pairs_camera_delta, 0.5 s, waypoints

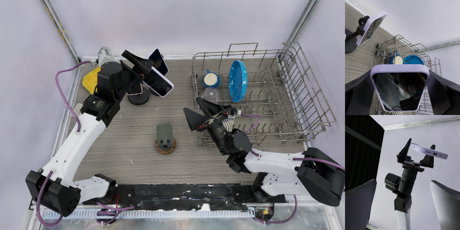R 73 -32 766, -47 -87 11, -39 33 86, 86. L -105 -165 803, 24 -70 68, 59 -45 -67, 76. Camera 968, -1 -50 -87

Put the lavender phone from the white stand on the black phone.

R: position x=-20 y=-31 z=-4 rotation rx=+0.5 ry=+0.6 rz=+3.1 grip=+1 | L: position x=+62 y=-3 z=-46 rotation rx=+7.4 ry=+15.0 rz=+5.1 grip=-41
